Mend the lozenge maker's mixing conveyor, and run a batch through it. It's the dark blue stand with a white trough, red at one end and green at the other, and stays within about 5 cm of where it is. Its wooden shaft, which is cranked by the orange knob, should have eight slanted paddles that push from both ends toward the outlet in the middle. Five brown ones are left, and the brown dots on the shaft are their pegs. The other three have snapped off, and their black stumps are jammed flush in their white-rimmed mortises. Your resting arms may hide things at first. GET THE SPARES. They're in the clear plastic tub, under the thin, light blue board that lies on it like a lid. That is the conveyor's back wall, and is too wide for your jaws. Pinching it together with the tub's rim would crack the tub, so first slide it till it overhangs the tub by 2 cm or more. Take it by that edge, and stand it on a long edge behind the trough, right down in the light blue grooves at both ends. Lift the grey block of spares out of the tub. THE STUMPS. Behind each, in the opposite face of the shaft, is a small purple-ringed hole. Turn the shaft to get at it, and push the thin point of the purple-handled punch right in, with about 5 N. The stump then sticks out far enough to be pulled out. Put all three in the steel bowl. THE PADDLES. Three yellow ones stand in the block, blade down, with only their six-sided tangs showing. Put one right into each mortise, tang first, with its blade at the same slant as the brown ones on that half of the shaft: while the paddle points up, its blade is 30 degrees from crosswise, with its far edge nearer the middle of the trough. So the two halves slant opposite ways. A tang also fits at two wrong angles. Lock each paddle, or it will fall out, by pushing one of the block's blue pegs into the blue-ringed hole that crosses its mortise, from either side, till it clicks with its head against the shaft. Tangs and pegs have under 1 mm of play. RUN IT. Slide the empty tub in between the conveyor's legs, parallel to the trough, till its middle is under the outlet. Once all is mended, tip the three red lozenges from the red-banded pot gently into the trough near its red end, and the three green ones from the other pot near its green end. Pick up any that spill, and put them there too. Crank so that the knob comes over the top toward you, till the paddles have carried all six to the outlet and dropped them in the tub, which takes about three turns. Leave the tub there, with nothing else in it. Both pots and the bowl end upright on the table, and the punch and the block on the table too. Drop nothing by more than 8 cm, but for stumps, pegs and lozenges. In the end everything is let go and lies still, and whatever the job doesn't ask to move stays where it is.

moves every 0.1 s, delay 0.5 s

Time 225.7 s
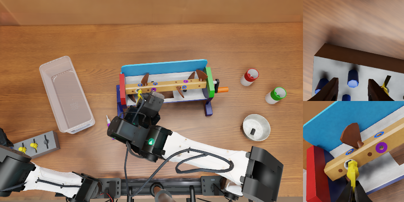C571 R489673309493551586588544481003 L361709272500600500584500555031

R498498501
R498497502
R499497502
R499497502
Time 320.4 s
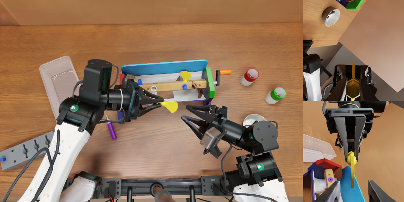C571 R521642289409499540527423557034 L505644297592537511524424560014

R492500506500500500485
R493499505500500501485
R492499505500500501493
R492501505
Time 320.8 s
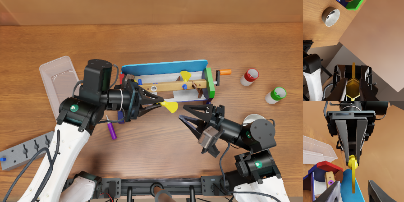C571 R518643290407499537525423559034 L505644297592537511524423560014

R491500505
R493499505
R496499505
R498500503
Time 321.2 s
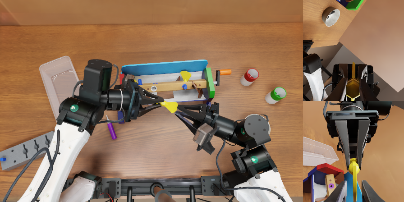C571 R515643291407498536524423559019 L505644297592537510524424560014

R499500502
hold
hold
hold
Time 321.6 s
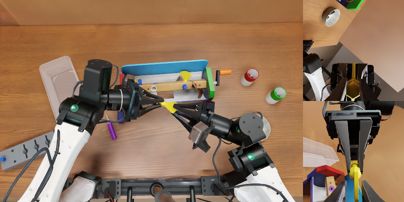C571 R513643292407499537524423559019 L505644297592537510524424560014

hold
hold
hold
hold
